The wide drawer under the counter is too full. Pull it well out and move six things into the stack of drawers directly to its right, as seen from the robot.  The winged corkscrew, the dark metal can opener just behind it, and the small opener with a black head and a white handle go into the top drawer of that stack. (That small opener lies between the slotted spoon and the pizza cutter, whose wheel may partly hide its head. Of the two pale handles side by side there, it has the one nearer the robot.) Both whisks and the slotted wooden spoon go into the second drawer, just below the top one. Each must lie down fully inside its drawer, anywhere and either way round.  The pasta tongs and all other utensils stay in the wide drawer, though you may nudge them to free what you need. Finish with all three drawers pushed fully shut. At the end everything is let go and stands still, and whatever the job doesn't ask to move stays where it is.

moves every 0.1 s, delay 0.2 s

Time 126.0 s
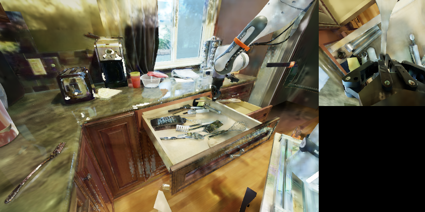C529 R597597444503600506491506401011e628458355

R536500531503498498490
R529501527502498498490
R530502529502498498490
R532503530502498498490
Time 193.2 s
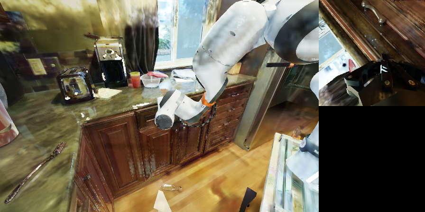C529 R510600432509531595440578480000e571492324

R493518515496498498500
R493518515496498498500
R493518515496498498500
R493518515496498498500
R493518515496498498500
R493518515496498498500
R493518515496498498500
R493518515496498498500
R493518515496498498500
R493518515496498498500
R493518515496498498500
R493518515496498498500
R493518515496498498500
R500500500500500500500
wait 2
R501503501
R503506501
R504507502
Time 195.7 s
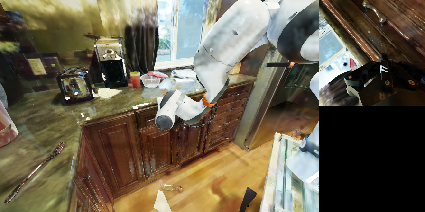C529 R512599429509530595440578481000e572491322

R524471454499500500536
R526453453498501500540
R528440453497501500540
R524453465497500500540
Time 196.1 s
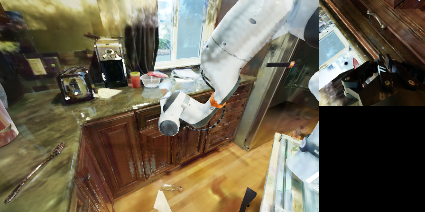C529 R515593418509528596440578482023e577484318

R521472477496500499540
R518490488496500498540
R514500495498500497536
R510503496499499497527
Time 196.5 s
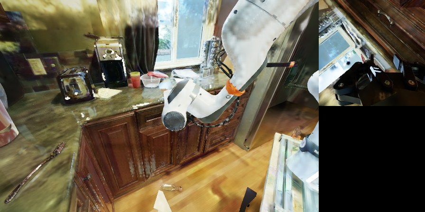C529 R519581411509530595438576481061e586473316

R506503496499499497517
R504501495499499498508
R501499496
R500498497
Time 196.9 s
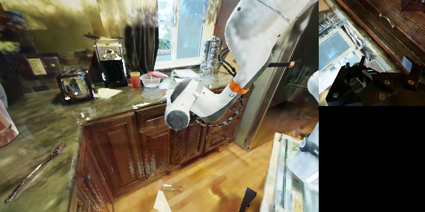C529 R521582410509530595439577481088e587472317

R500498499
hold
hold
hold
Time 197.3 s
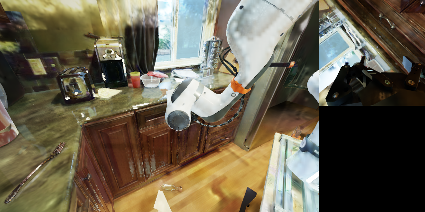C529 R521581409509531595440578480088e588471316

hold
hold
hold
hold
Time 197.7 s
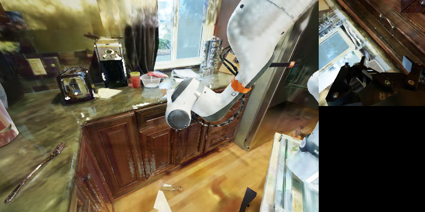C529 R521581410509531595440578480088e588471317

hold
hold
hold
hold
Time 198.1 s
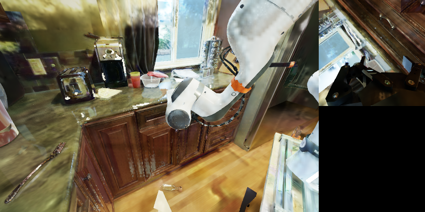C529 R521581410509531595440578480088e588471317

hold
hold
hold
hold
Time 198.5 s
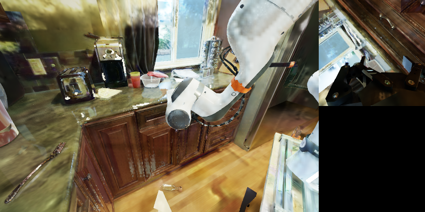C529 R521581410509531595440578480088e588471317

done
